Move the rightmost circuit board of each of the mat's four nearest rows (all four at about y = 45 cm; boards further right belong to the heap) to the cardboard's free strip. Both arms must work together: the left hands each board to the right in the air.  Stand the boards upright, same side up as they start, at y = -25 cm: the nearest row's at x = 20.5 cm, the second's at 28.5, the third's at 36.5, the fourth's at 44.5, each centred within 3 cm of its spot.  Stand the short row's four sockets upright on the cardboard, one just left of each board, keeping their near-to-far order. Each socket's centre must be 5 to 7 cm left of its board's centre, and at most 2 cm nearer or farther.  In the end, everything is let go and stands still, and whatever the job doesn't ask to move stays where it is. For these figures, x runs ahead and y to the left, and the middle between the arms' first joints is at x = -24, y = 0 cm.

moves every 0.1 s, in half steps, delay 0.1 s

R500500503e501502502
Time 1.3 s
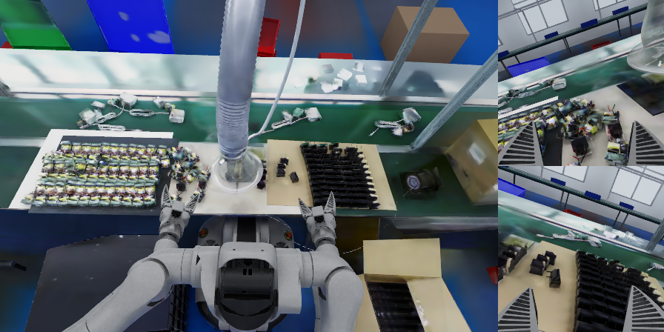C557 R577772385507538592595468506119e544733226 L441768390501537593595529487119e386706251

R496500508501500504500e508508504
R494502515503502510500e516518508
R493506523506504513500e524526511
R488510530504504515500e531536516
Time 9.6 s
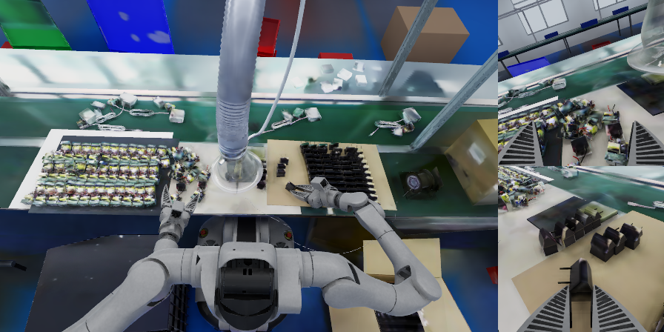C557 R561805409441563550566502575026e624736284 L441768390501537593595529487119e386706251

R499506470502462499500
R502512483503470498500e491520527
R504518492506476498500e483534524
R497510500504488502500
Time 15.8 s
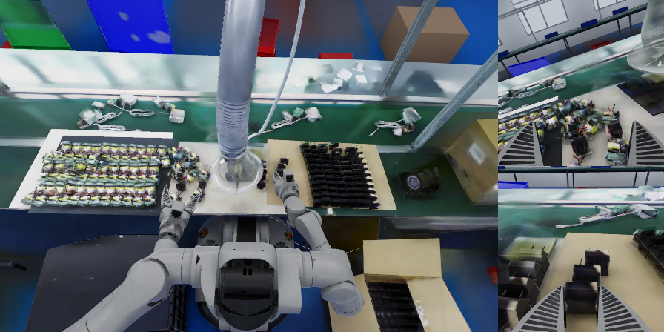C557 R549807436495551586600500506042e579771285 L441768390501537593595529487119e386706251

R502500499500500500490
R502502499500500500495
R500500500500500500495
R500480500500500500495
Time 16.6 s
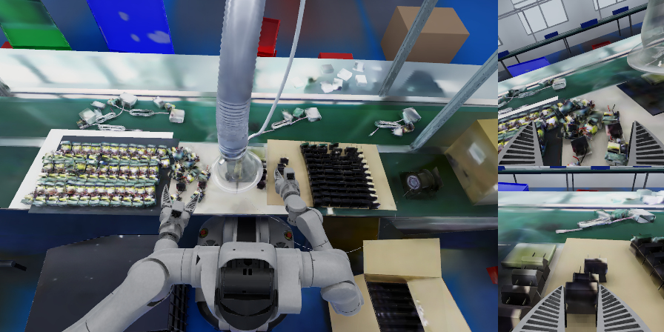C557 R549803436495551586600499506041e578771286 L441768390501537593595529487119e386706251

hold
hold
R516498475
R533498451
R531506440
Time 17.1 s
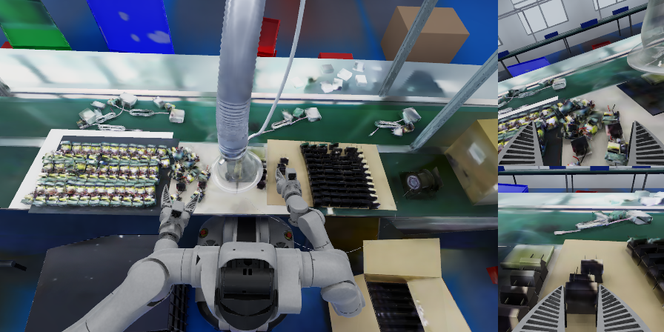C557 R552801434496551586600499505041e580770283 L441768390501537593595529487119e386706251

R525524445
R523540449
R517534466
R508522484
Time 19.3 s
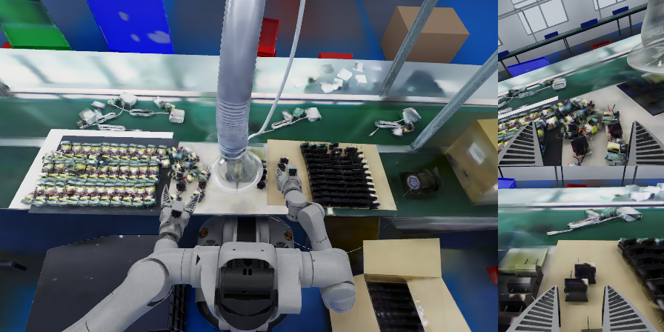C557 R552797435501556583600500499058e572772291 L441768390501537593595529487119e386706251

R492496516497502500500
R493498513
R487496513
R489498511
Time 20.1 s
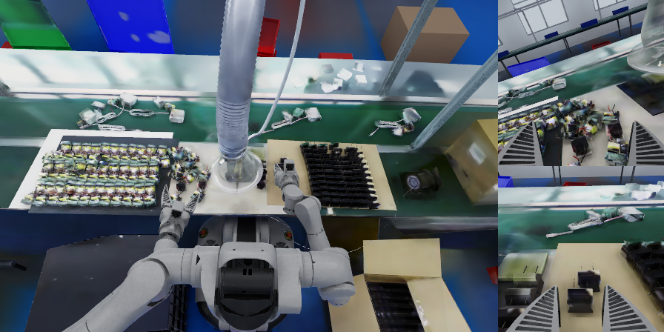C557 R551797439502557582600500497058e569772297 L441768390501537593595529487119e386706251

R496498501
R496498501
hold
hold
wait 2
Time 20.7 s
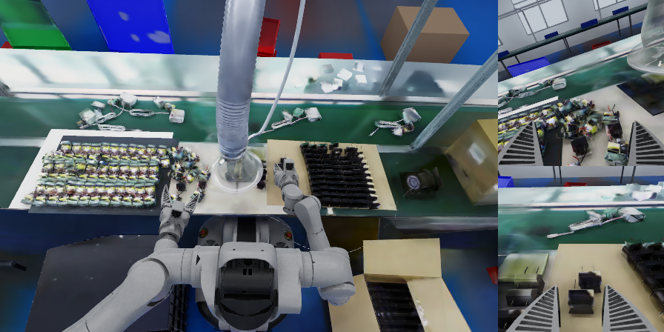C557 R550797439502557582600500498058e570772298 L441768390501537593595529487119e386706251

R499528511
R499548518
R509542518
R509532518
R508528519
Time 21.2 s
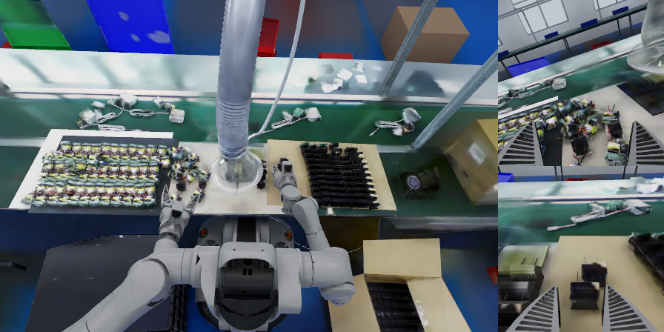C557 R549806442501558582600500498058e571772297 L441768390501537593595529487119e386706251

R508524517
R506510511
R505500506502502499495
R505496503502502499495
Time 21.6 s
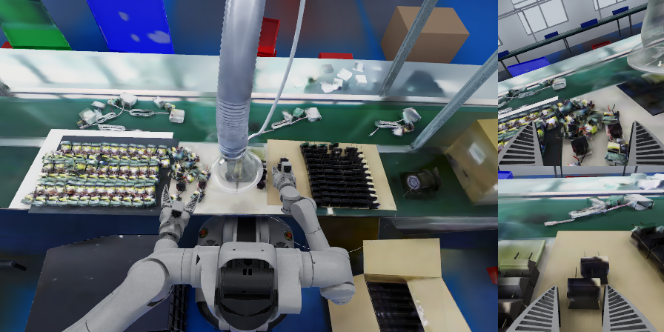C557 R549809444501558582600500498057e572772298 L441768390501537593595529487119e386706251

R505496503502502499490
R505496503502502499490
R505496503502502499490
R502498503500500500490
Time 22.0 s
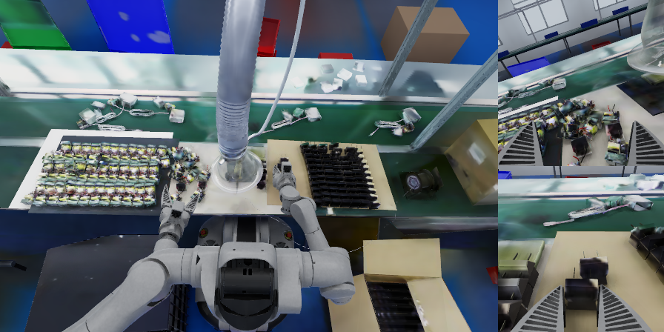C557 R550809444502557582600500498043e571772298 L441768390501537593595529487119e386706251

R501500502500500500490
R501500502500500500490
R502500499500500500495
R500500500500500500495
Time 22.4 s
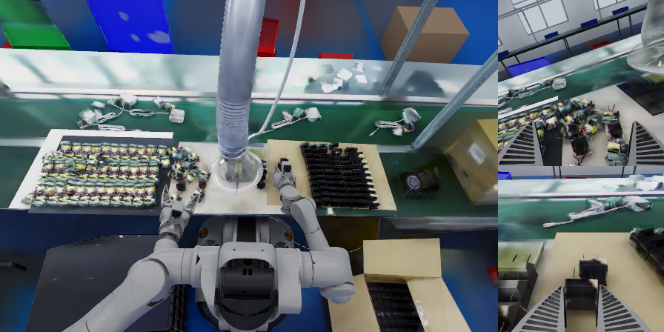C557 R550809444502557582600500498041e571772298 L441768390501537593595529487119e386706251

R500480500500500500495
R500460500500500500505
R497470500
R497490500
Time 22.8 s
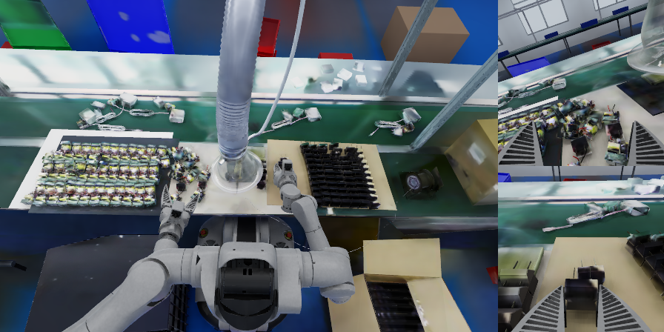C557 R550804444503557582600499497041e571772299 L441768390501537593595529487119e386706251

hold
hold
hold
hold
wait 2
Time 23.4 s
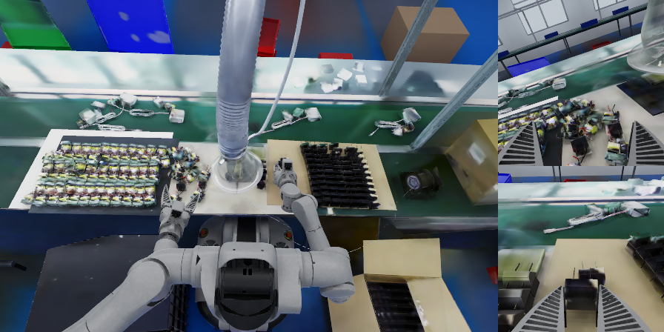C557 R550804444502557582600500497041e572772299 L441768390501537593595529487119e386706251

R518502491500494500500
R538504483500488500500
R532522482499490498500
R514536489
R505530493
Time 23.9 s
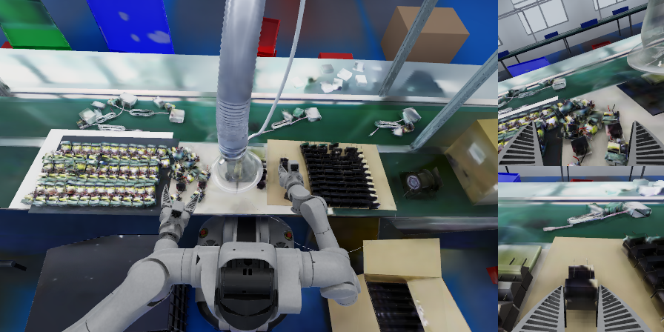C557 R555806443497557582600500504041e578771297 L441768390501537593595529487119e386706251

R503518495
R503508498500500500515
R502506499500500500515
R502506499500500500510
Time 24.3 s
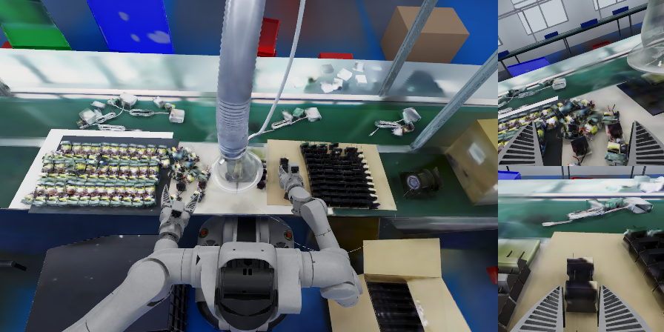C557 R555808442497557582600500504049e579771296 L441768390501537593595529487119e386706251

R502504499
R502504499
R502504499
hold
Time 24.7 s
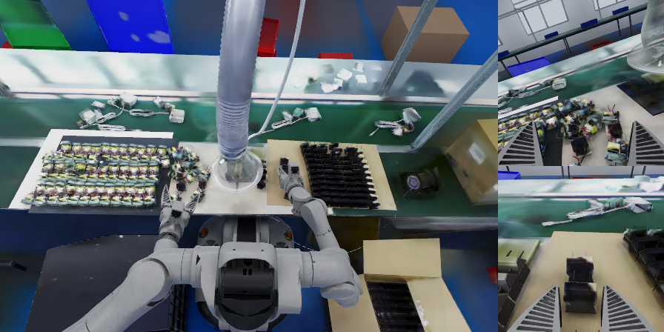C557 R555808442497557582600500504055e579771295 L441768390501537593595529487119e386706251

R500462484
R499420470
R492440493496498501505
R486480518493496501505
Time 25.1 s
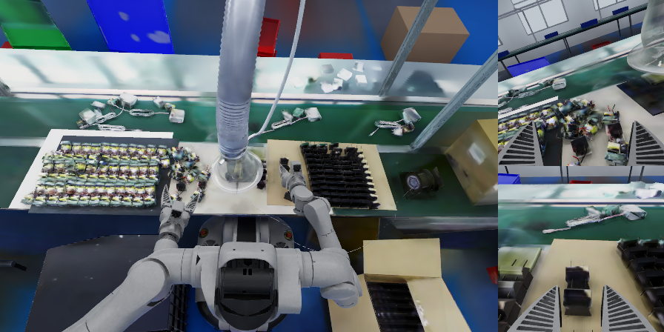C557 R555799439497558581600500504057e579771298 L441768390501537593595529487119e386706251

R493488533e508492555
R497488528497498500500e516490546
R501488524
R498490520497498500500
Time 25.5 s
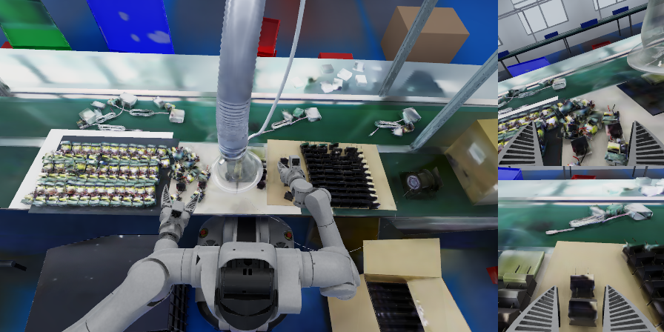C557 R555797444496560580600500505059e579770305 L441768390501537593595529487119e386706251

R493496513
R496494514e513492526
R494494512497500500500e517490525
R501492517
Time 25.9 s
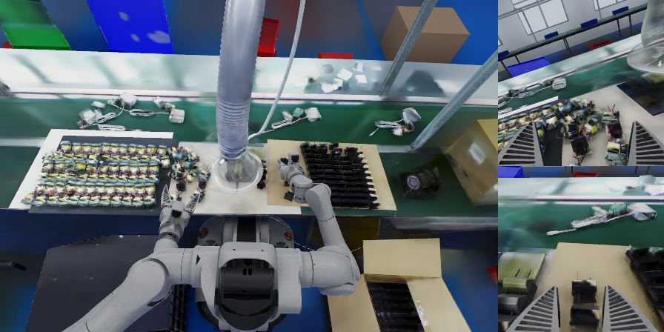C557 R554798446495562578600500506059e579769309 L441768390501537593595529487119e386706251

R500490516
R498492507
R497494502
R497496502
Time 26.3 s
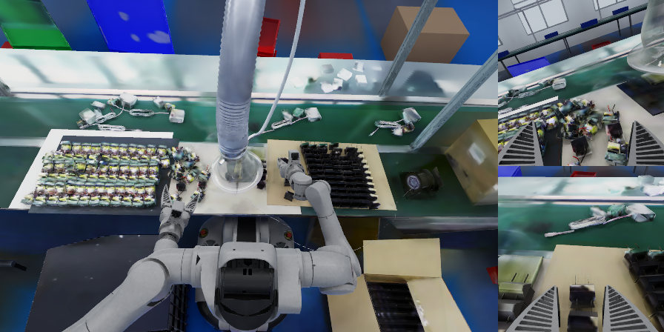C557 R554797448496563578600500505059e580768312 L441768390501537593595529487119e386706251

R497496502
R497496502
R496496501
hold
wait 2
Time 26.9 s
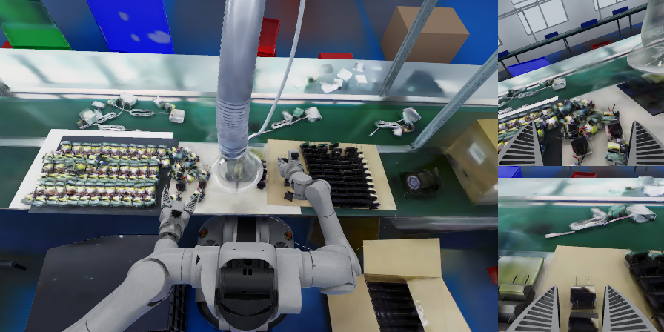C557 R554797448496562578600500505059e580768313 L441768390501537593595529487119e386706251

hold
R500524513492498499500
R500544526486498498500
R501538524489500499500
R500528520
R500528516e520490510
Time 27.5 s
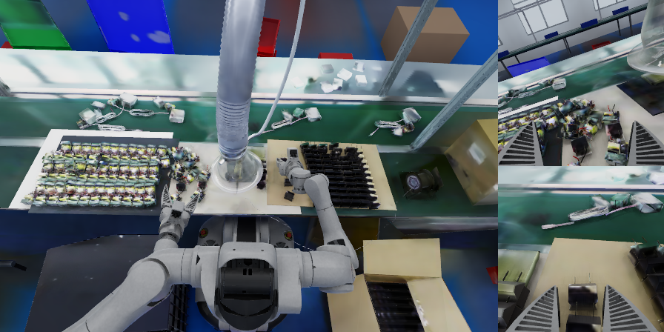C557 R553805452495568573600500506059e580767318 L441768390501537593595529487119e386706251

R505524516e525490506
R513510513500502500495
R508500507500500500495
R502498503500500500490
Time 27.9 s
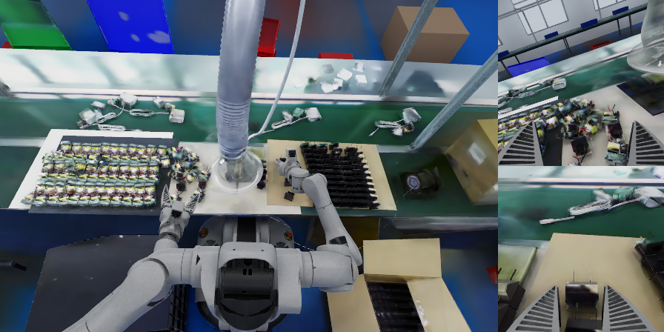C557 R553808454496568573600500506056e582766319 L441768390501537593595529487119e386706251

R503500500500500500490
R503500500500500500490
R502500499500500500490
R500500500500500500490
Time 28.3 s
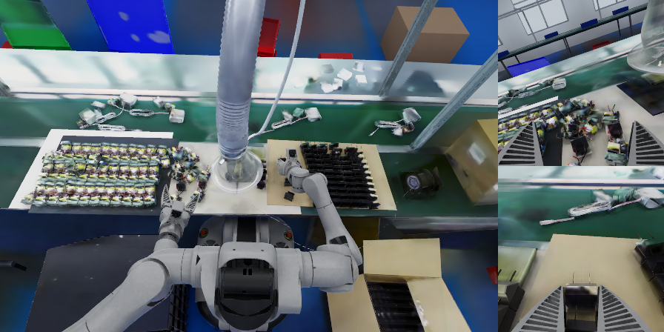C557 R554807454495568573600500506041e582766319 L441768390501537593595529487119e386706251

R500500500500500500490
R500500500500500500495
R500500500500500500495
R500480500500500500495
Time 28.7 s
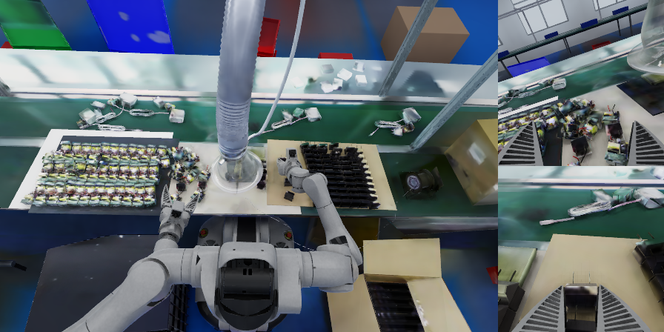C557 R554807454495568573600500506041e582765320 L441768390501537593595529487119e386706251

R500460500500500500505
R498468501
R497488502
hold
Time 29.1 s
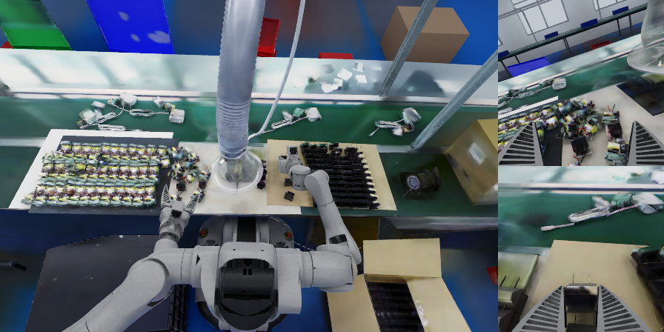C557 R554803454495568573600500506041e581765321 L441768390501537593595529487119e386706251

hold
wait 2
R499500508 L473514498493492495466
R501500517 L445528498489486489466
R500500520 L446528499489486489484
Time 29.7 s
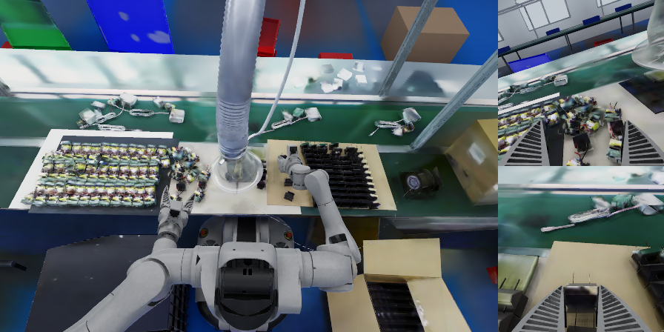C557 R554803455495568573600500507041e581765323 L437770390499540592596525490080e388707248

R503498520 L442532497487484490478e535524460
R502498522e515488516 L436534497486484488475e537532460
R501496524e516488518 L433530499487482487489
R510496523 L435534498486482488500
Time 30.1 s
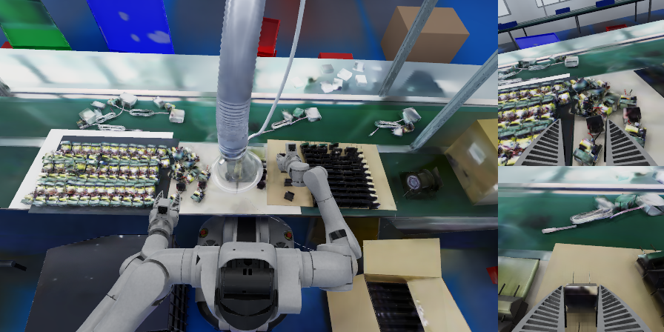C557 R553803458495569573600500507041e582763325 L427776390494548587598517497055e393710243

R505500519 L433536496486482488500
R502504516 L435534498486482488500
R504506515 L440542499486482488500
R504508512 L449548500487484490500
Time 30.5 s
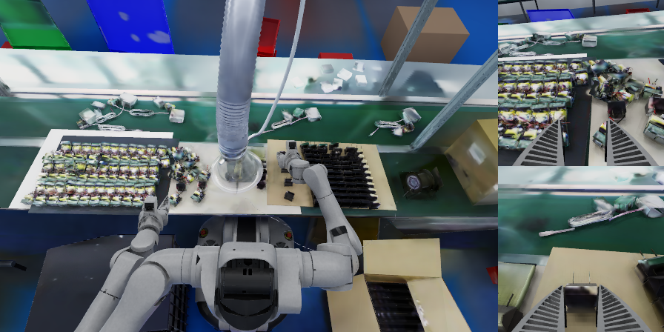C557 R553804461495569573600500507041e583762327 L413785389487559580599507510056e394715243

R505508509 L454544500487486490500
R505506506e513496500 L468528502491490495500
R505504506e514494502 L477524503495492497500
R506502508 L483528501493492495500
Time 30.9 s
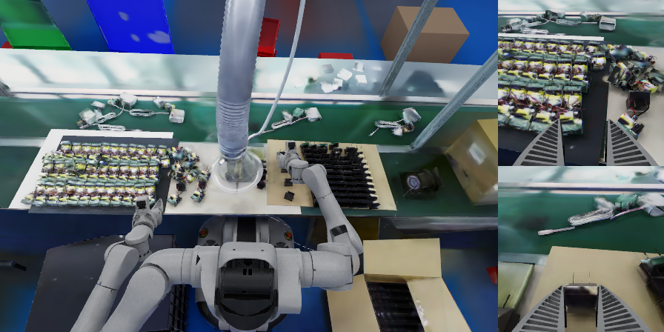C557 R554806462495568573600500507041e584762328 L405792389484565574598503518056e394720246

R503502508 L484526500493492495500
R501504504 L488520501495496497500
R501502504 L490518500495496497500
R504502505 L492516499
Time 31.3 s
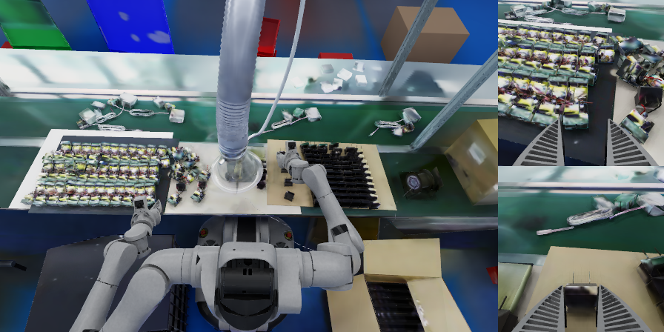C557 R553807463495569573600500507041e584761328 L403797388483569571598501522056e393722248

R504502505 L493512501499498498500
R504500505 L493510501499498498500
R504500505 L491508502499496498500
R504500505 L494510499
